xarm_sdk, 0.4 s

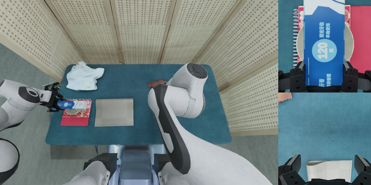R 429 -158 266, 0 14 -99, -100 -1 0, 84. L 431 513 122, 1 -26 -97, -100 -1 0, 47. Camera 234 -24 877, 37 0 -93, 1 -100 1
right.set_servo_cartesian([428.6, -158.0, 266.3, -179.8, 8.2, -89.3])
right.set_gripper_position(835)
left.set_servo_cartesian([431.4, 513.3, 121.8, -179.8, -15.1, -89.5])
left.set_gripper_position(472)

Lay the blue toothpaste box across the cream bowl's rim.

right.set_servo_cartesian([425.6, -169.0, 270.1, -179.9, 8.2, -89.3])
right.set_gripper_position(836)
left.set_servo_cartesian([432.4, 515.1, 108.4, -179.7, -15.0, -89.5])
left.set_gripper_position(72)
